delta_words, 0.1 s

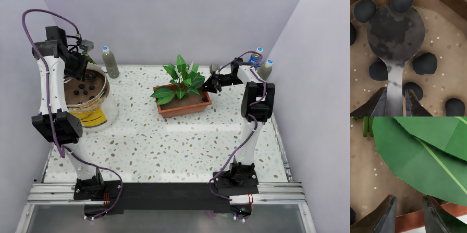R 165 830 665, -94 33 7, 2 -14 99, 20. L -384 688 594, 7 86 50, 94 11 -33, 12. Camera 951, 2 86 51, 100 -2 0

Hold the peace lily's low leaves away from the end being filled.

R right 0 tipaway 0 open 1 L right 3 up 4 away 2 tipaway 0 close 11
